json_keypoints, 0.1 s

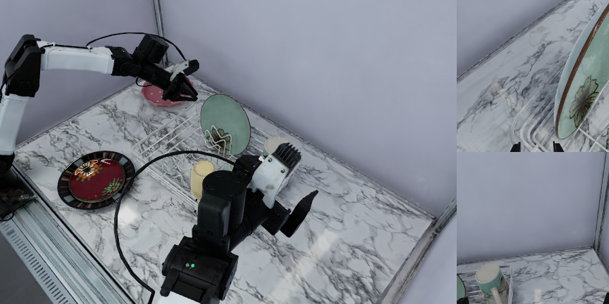R 324 -338 381, 99 1 -14, -1 -99 -16, 93. L 552 168 156, 57 -58 -58, -71 -71 2, 24. Camera -30 -529 865, 50 46 -73, 68 -73 0
{"right": {"points": [204.9, -339.0, 397.5, 324.6, -282.3, 390.3, 323.0, -393.8, 372.2]}, "left": {"points": [484.2, 237.5, 226.2, 537.0, 152.1, 156.8, 567.9, 183.2, 156.0]}}

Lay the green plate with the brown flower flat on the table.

{"right": {"points": [204.9, -339.0, 397.4, 324.6, -282.3, 390.3, 323.0, -393.8, 372.2]}, "left": {"points": [489.0, 224.0, 236.5, 536.5, 133.1, 170.4, 571.4, 160.0, 173.2]}}
